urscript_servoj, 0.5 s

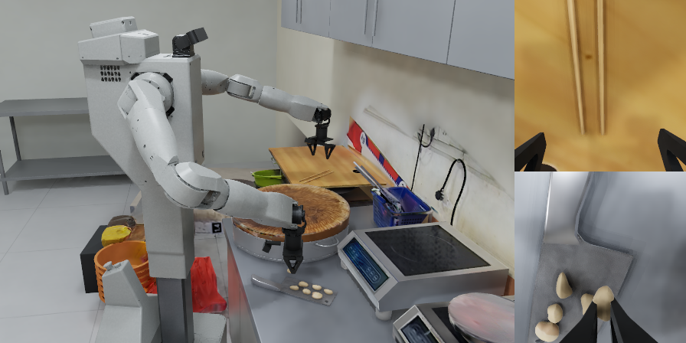R joints -55 -55 90 92 50 40 52, 521 -273 60, 1 0 -100, 0 100 0, 10. L joints 66 64 -82 -62 -16 -42 67, 617 593 201, 0 -3 -100, -76 65 -2, 89. Camera 563 -1684 935, -11 93 -34, 99 12 0
servoj([-0.9667, -0.9632, 1.5656, 1.6003, 0.8655, 0.7026, 0.9107]) # right
rq_move(227) # right
servoj([1.1529, 1.1158, -1.4315, -1.0790, -0.2879, -0.7247, 1.1697]) # left
rq_move(2) # left

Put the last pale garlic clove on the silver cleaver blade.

servoj([-0.9484, -0.9391, 1.5761, 1.5523, 0.9123, 0.7167, 0.8600]) # right
rq_move(255) # right
rq_move(0) # left
